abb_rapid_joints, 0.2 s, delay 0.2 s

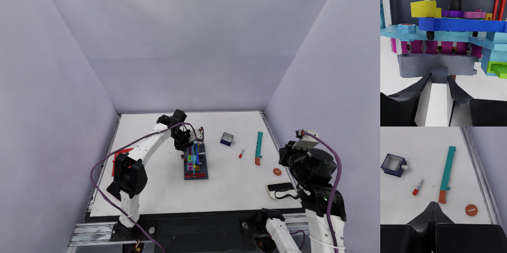R joints -12 41 62 -42 0 0, 239 -356 323, 91 -19 -36, -21 -98 0, 0. L joints -29 118 110 -68 26 57, 361 54 156, 0 -49 -87, -100 0 1, 21. Camera -55 41 878, 62 -2 -79, -4 -100 0
T_ROB_R: MoveAbsJ [-11.6,41.2,61.5,-41.9,0.5,0.0], vmax, fine, tool0;
T_ROB_R: g_MoveTo 0.0;
T_ROB_L: MoveAbsJ [-29.2,117.6,110.1,-67.6,26.1,57.1], vmax, fine, tool0;
T_ROB_L: g_MoveTo 21.3;

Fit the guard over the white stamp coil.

T_ROB_R: MoveAbsJ [-11.6,41.2,61.5,-41.9,0.4,0.0], vmax, fine, tool0;
T_ROB_L: MoveAbsJ [-30.2,118.2,110.4,-66.8,25.9,56.4], vmax, fine, tool0;
T_ROB_L: g_MoveTo 10.0;
